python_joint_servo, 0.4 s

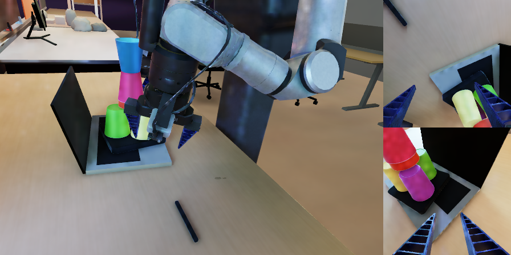R joints 3 -67 37 -116 -49 6 -91, 324 -184 101, 62 58 -53, 63 -77 -10, 45. L joints -23 25 -2 -106 40 108 5, 350 196 112, 8 -19 -98, 88 -44 16, 103. Camera 504 664 406, -40 -79 -46, -91 41 10
right.servo_j([0.059, -1.168, 0.639, -2.025, -0.858, 0.112, -1.582])
right.gripper.move(0.045)
left.servo_j([-0.408, 0.436, -0.034, -1.853, 0.693, 1.892, 0.087])
left.gripper.move(0.103)

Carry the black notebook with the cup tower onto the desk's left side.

right.servo_j([-0.750, -1.278, 1.529, -1.698, -0.792, -0.326, -1.226])
right.gripper.move(0.021)
left.servo_j([-0.420, 0.412, -0.093, -1.798, 0.696, 1.829, -0.233])
